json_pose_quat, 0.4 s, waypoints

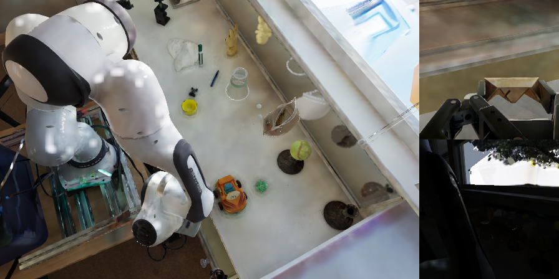R 262 -276 -71, 43 24 -87, 1 96 26, 64. Camera 236 -462 877, 17 37 -91, 91 -42 0
{"arm": {"position": [0.262, -0.276, -0.071], "rotation": [0.217, 0.033, 0.967, 0.129], "gripper": 0.064}}

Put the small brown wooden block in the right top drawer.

{"arm": {"position": [0.278, -0.283, -0.105], "rotation": [0.215, 0.026, 0.968, 0.125], "gripper": 0.029}}
